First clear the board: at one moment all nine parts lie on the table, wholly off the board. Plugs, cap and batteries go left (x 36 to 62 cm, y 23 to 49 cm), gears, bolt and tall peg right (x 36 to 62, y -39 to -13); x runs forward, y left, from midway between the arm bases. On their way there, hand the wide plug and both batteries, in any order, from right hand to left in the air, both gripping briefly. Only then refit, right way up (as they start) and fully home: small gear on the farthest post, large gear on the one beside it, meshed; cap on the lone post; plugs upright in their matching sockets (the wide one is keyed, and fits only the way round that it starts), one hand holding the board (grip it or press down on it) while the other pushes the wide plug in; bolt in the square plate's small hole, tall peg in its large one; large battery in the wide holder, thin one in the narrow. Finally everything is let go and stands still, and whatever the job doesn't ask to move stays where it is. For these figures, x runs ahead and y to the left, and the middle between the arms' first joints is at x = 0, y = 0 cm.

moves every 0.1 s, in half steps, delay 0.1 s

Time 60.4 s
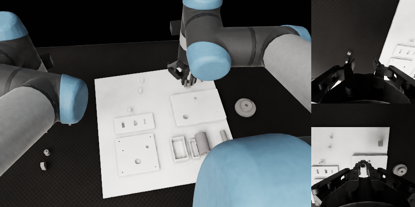C560 R523665362500600499598500518015 L434664327508598481594498533050

R511486493
R500496500
R500496500
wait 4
R529512493
R596544469
R670582430
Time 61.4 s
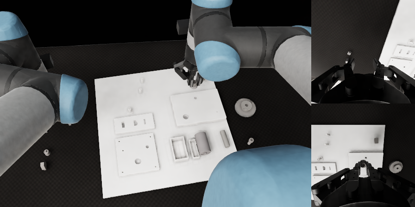C560 R530667360500600499598500518015 L434664327508598481594498533050

R704604392
R684596377
R623566402
R556528452
R514508488
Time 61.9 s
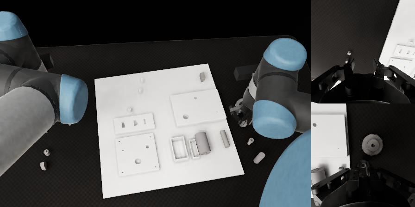C560 R564684339500600499598500518015 L434664327508598481594498533050

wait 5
R500504500
R500506500
R500506500
R500504498
R500504498
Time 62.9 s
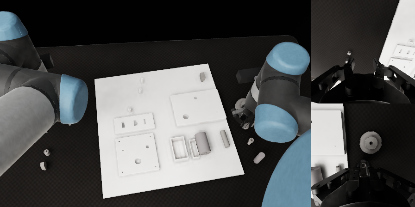C560 R564684339500600500598500518015 L434664327508598481594498533050

R500506498
R500506500
R500504500
hold
hold
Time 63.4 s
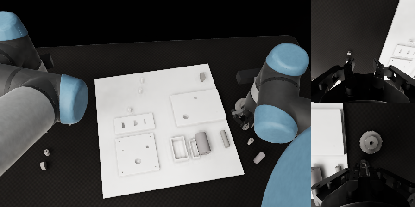C560 R564685339500600500598500518015 L434664327508598481594498533050

R500504500
hold
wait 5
R500500500500500500536
R500500500500500500536
R500500500500500500536
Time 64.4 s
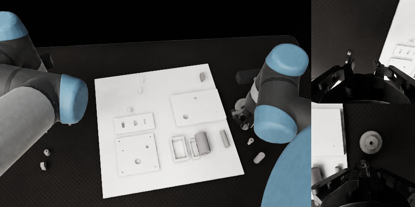C560 R564686339500600500598500518024 L434664327508598481594498533050

R500500500500500500527
R500500500500500500515
hold
hold
hold
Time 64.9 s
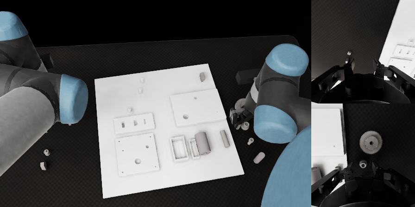C560 R564686339500600500598500518051 L434664327508598481594498533050

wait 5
R498480500
R498462498
R483446490518500502500
R468442484534500506500
R460448479532498506500
R464456480516498504500
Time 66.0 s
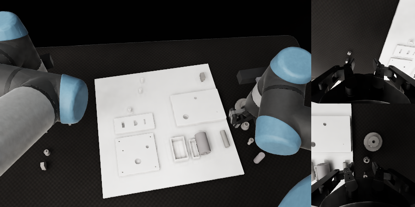C560 R560676336497599514598500518051 L434664327508598481594498533050

R479476487
R491488495
R498496502
R498496502
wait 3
R466498484504500498500
R395498439512500499500
